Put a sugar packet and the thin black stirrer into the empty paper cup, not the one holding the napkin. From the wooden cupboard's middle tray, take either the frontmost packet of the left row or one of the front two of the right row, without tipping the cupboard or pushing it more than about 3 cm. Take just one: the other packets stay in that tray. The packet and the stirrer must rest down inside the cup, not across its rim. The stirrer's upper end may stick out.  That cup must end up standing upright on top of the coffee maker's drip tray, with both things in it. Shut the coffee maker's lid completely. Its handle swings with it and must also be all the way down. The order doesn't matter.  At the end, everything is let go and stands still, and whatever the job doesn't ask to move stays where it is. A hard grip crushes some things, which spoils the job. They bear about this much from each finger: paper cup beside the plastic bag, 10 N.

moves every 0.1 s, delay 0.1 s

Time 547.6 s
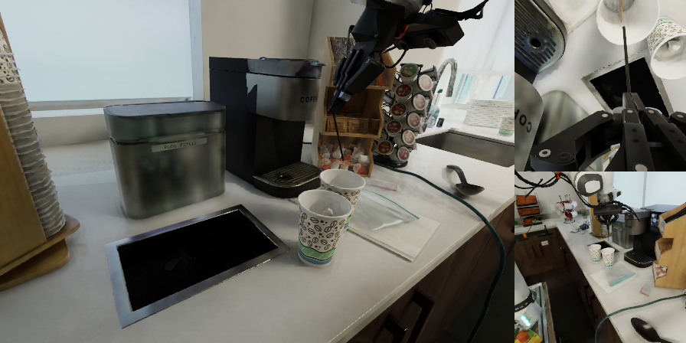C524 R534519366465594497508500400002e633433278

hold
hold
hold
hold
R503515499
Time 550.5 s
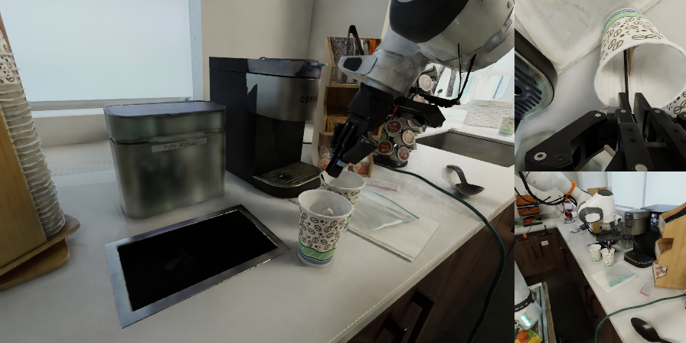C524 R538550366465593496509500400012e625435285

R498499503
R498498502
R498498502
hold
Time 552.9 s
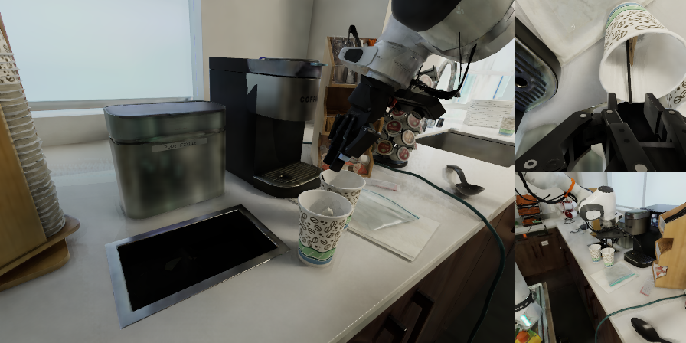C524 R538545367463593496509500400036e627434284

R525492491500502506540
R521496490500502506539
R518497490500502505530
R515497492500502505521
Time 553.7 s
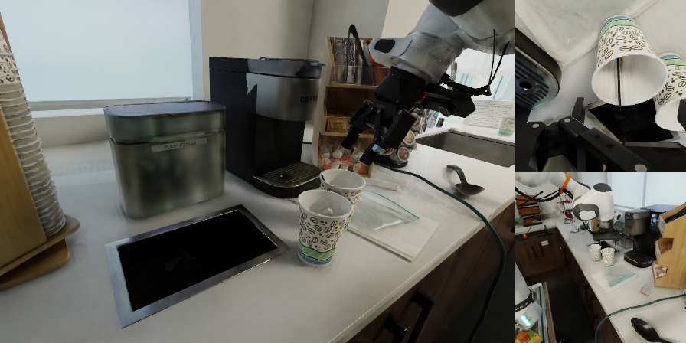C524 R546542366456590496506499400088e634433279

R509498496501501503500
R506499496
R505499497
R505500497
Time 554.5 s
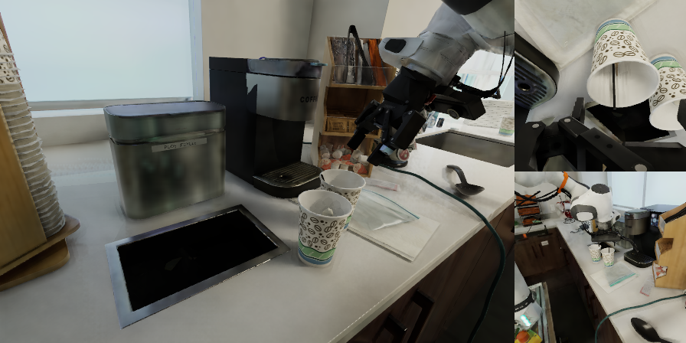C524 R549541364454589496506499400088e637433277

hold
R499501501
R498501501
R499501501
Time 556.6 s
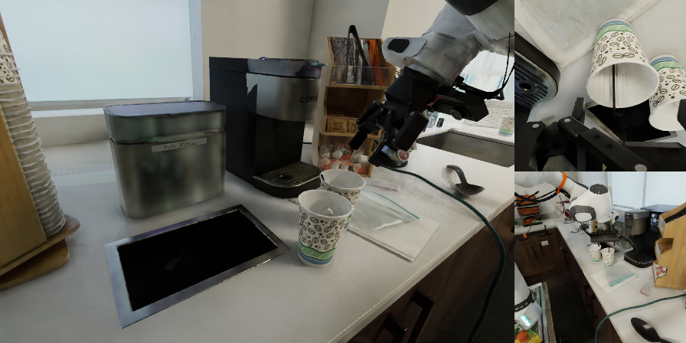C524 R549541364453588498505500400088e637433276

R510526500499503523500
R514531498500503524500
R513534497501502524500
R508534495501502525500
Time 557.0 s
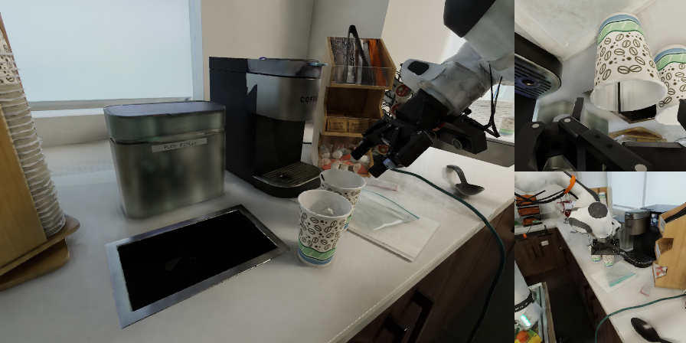C524 R551548365434575499501499400088e636433280

R499537494500500525500
R493537495501499524500
R491530498501498518500
R484523499501498512500
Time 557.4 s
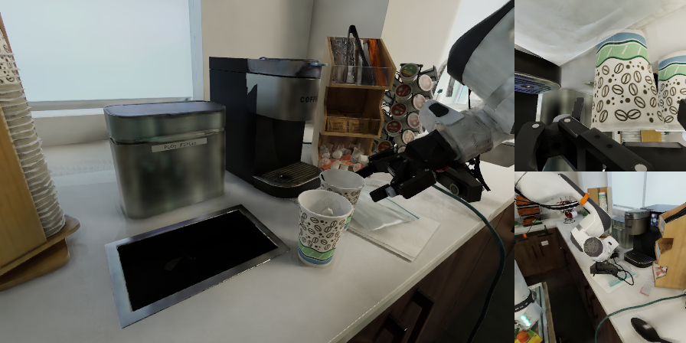C524 R552559364417556501498499400088e631435288

R479513501501498508500
R476505502501498507500
R479501501501498505500
R481499499501498504500
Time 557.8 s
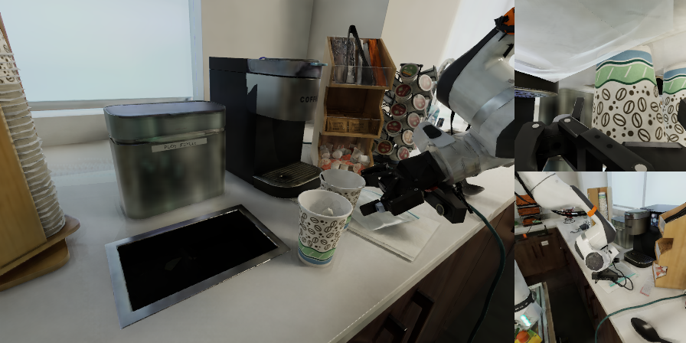C524 R548565364413550501498500400088e623438295

R483498498500498503500
R484497498500498503500
R484496498500498503500
R484496498500498503500
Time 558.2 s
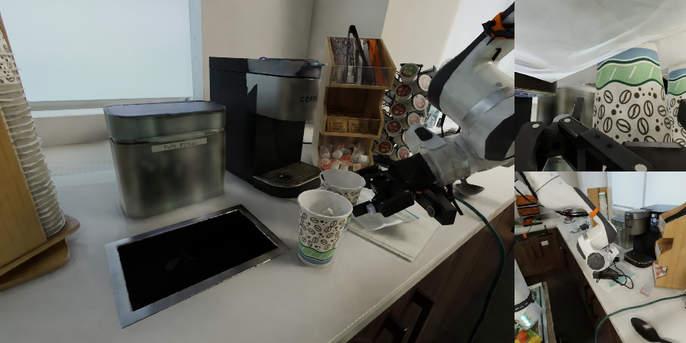C524 R545566365413549501499500400088e621438296

R484496497
R487496497
R490497497
R493497498
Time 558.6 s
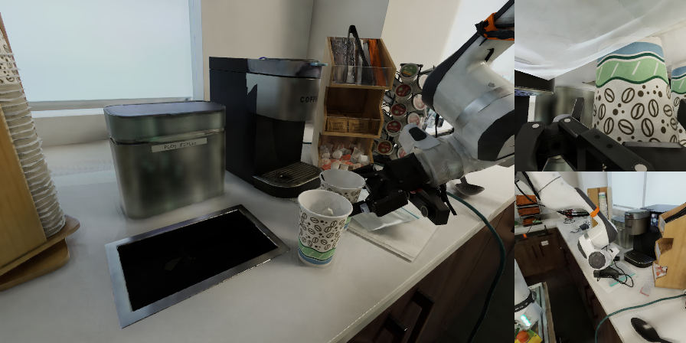C524 R542566365413549501499500400088e619439297

R494496498500499502492
R494496498500499502492
R494495497500499502494
R495496497
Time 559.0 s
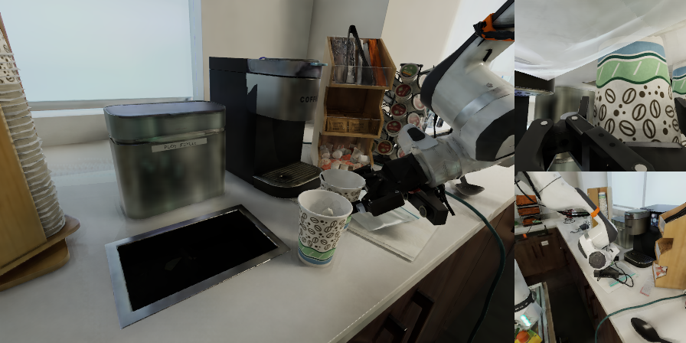C524 R541566365413548501499500400079e619439297

R498497498
R500498500
hold
hold
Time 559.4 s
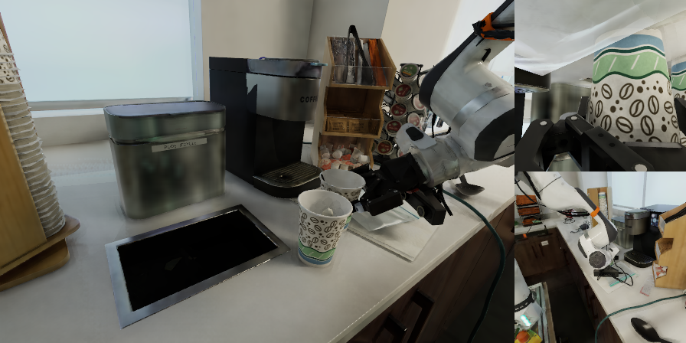C524 R540565364412547500500500400080e619439297

hold
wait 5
R500493499
R500487499
R500480499
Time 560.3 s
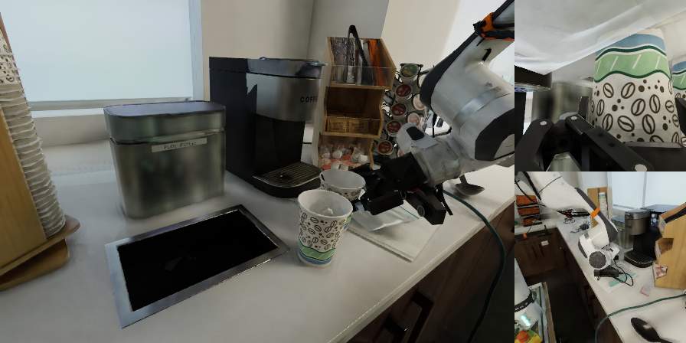C524 R540565364412547500500500400080e619439296

R501475499
R502469501
R502465502
R500461507499501497500
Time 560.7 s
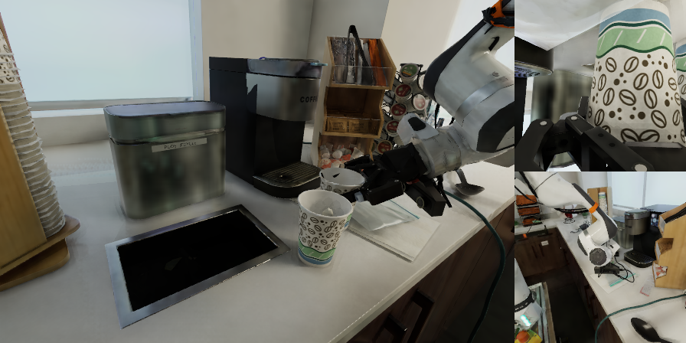C524 R539558365411545500501501400080e622438294

R498457511499501497500
R493465521499503497500
R489474531499505497500
R486488538498507496500
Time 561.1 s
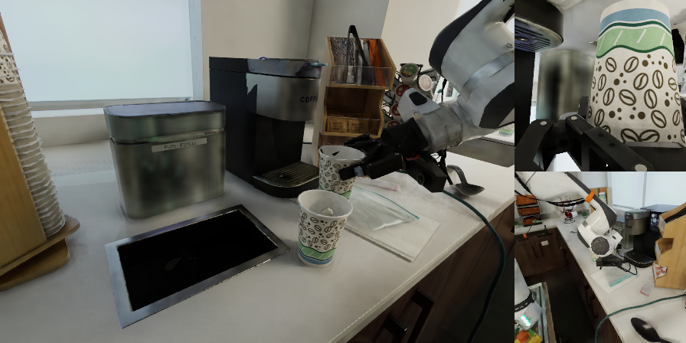C524 R537547369410544501500501400080e627436290

R483498543498507496500
R486505533498506496500
R483509536498506496500
R481509540498507496500
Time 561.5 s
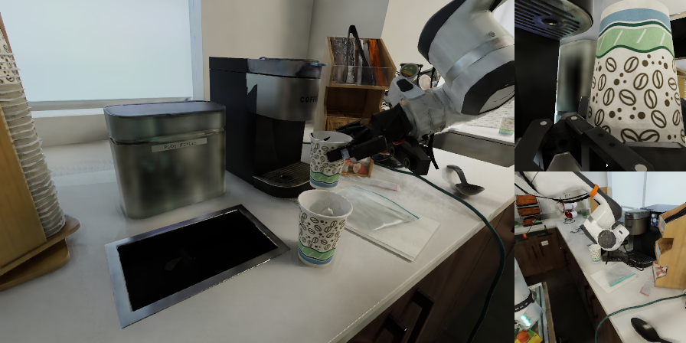C524 R534543378410544505496502400080e624437292

R484507533498506497500
R483506537498507497500
R481506541498508497500
R485505533498507497500
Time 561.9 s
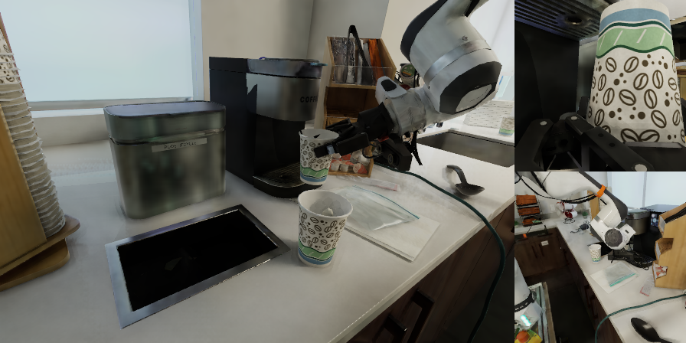C524 R529544388411545509491501400080e618439297

R484506534498507497500
R485507533498507497500
R486507533498507498500
R487509530498505498500
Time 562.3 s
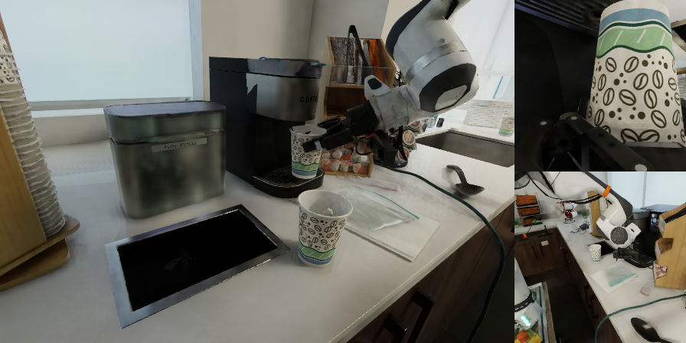C524 R525544396412545512487501401080e613442300

R489511526498504498500
R492511522498504498500
R494510519498503498500
R496510515498503499500
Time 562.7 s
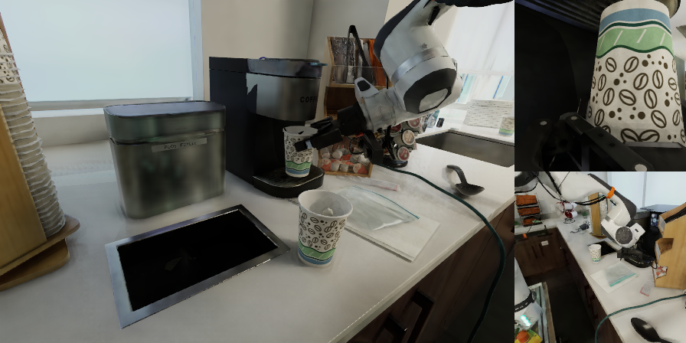C524 R522546402412546514486502401080e609445304

R498510512498503499500
R499508509497503499500
R499508507498503500500
R499508507498503500500
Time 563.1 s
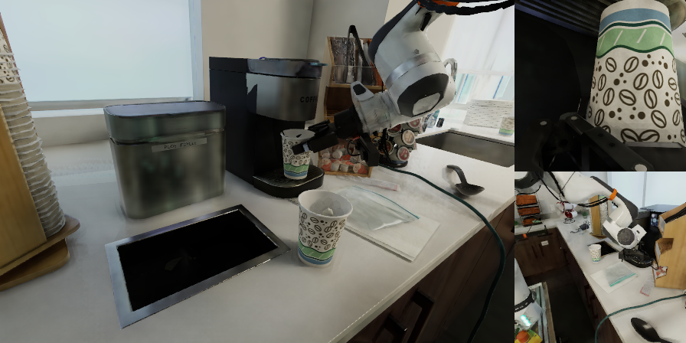C524 R522549404413547514485502401080e607447305

R500507506498502500500
R500505506
R500503506
R499501505
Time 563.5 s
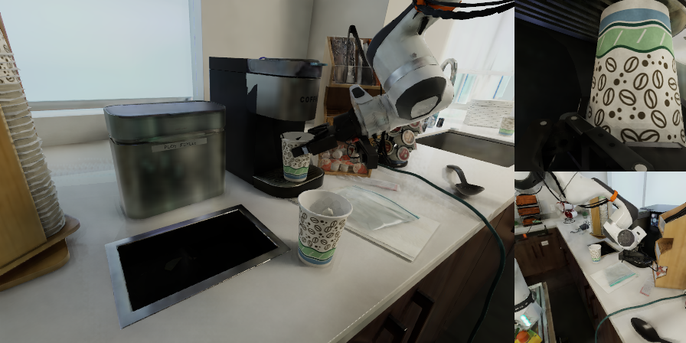C524 R522551404413547514484501401080e606448306

R499500504
R499500504
R500501504
R500501503
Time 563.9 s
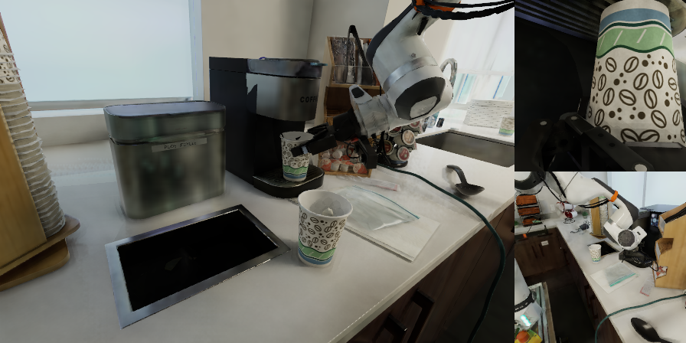C524 R521551404413547514484501401080e606448306

R500501502
hold
hold
hold
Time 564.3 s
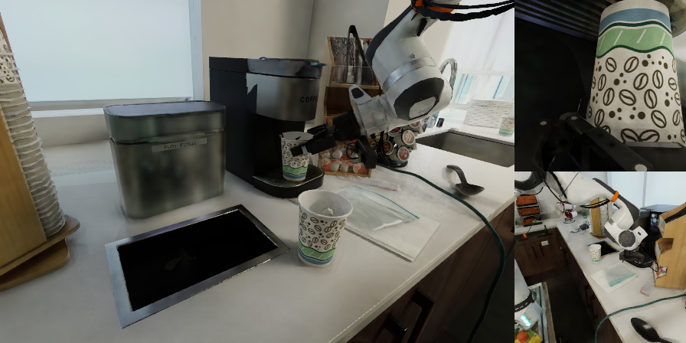C524 R521551405413547514484500401080e606448307

hold
hold
hold
hold
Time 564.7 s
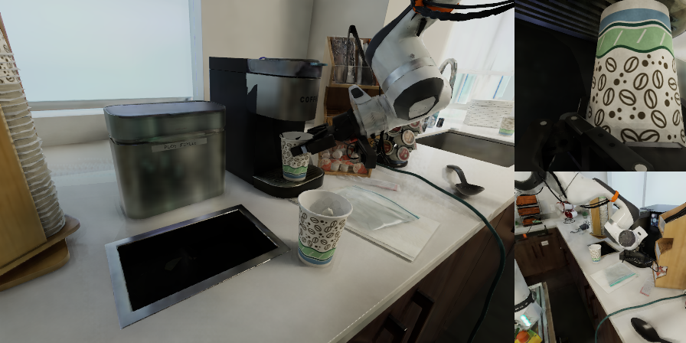C524 R521551405413547515483500401080e606448307

hold
R500500499500500500508
R500500499500500500508
R500500499500500500506
hold
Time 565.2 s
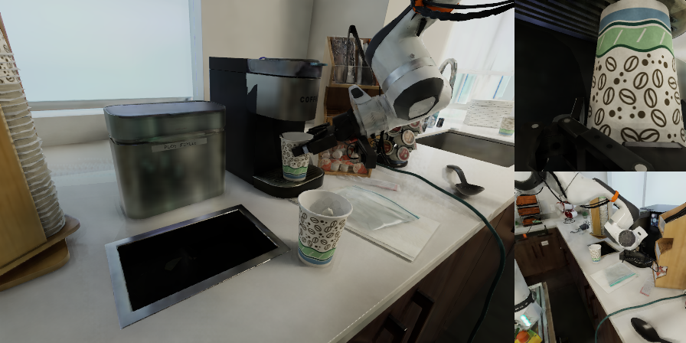C524 R521551405413547515483500401088e606448307

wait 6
R504504497
R507508495
R516510492
R525509491
R533504490
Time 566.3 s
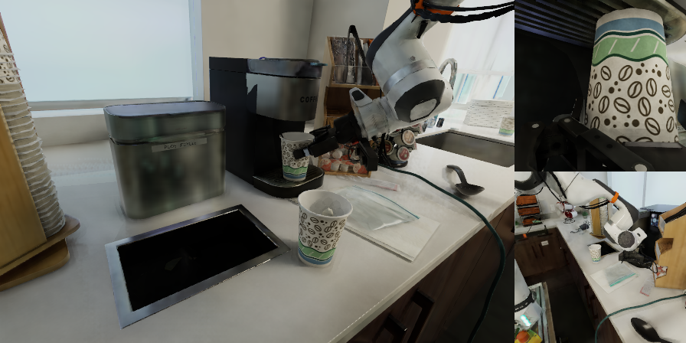C524 R523553404414548515483499402088e606448307

R539497488
R547481483502499502500
R552468479502498503500
R558455474502497503500
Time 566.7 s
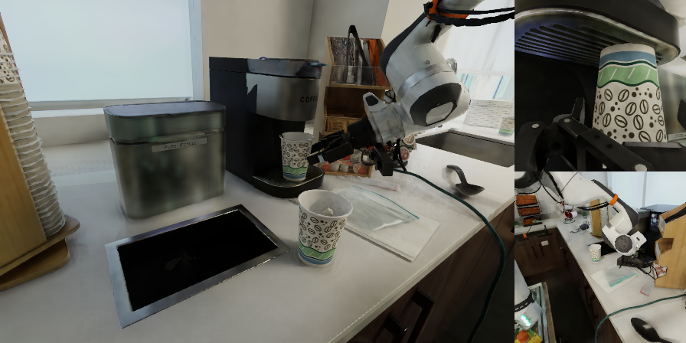C524 R533555404415550517480499402088e610446305

R561447471501496504500
R545457473500497504500
R526471476499497505500
R510485479499497504500
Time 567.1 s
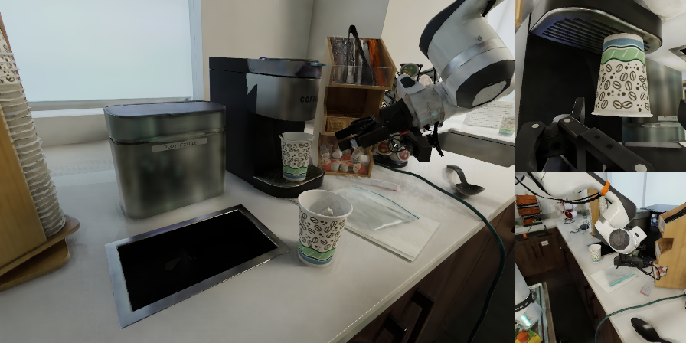C524 R549543401415550518480502402088e622439298

R502496483498496503500
R501499487499496502500
R501499489499497502500
R502497492
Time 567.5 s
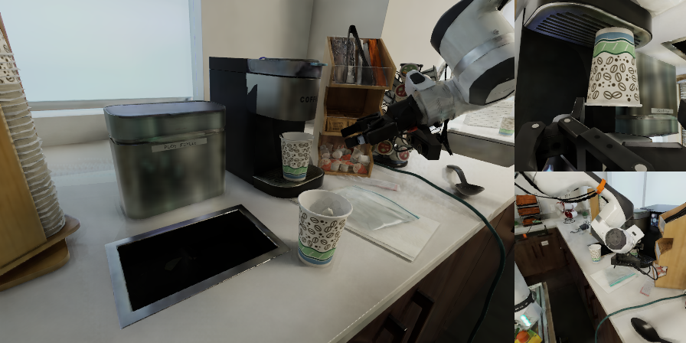C524 R550542398414548517481501402088e625438296

R503496495
R503496498
R503496500
R502498501
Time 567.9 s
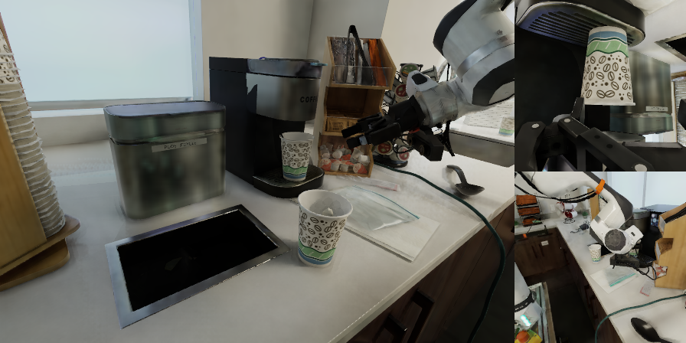C524 R550541396413547515482500402088e625437295

hold
hold
hold
hold
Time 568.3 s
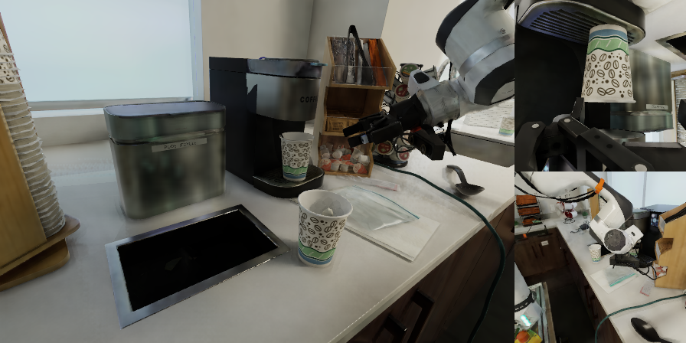C524 R551540396413547516482500402088e626437295

hold
hold
hold
hold
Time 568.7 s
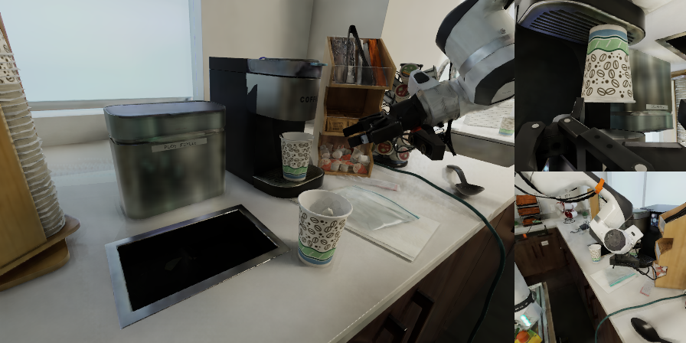C524 R551540396413547516482500402088e626437295

hold
hold
hold
hold
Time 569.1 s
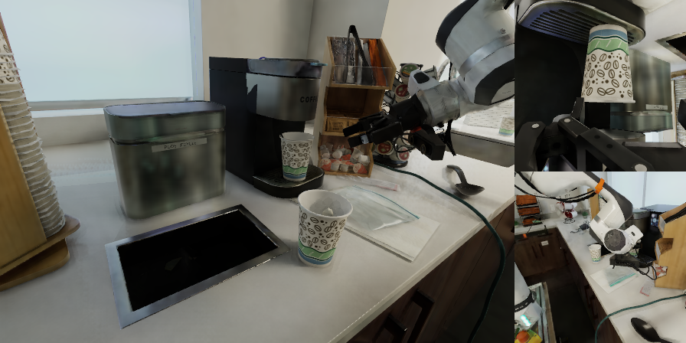C524 R551540396413547516482500402088e626437295

hold
hold
hold
hold
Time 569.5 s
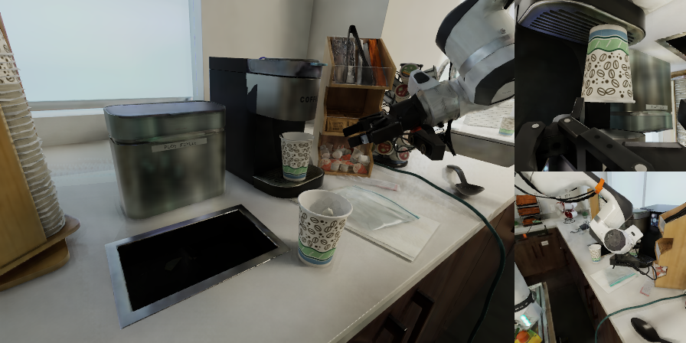C524 R551540396413547516482500402088e626437295

done
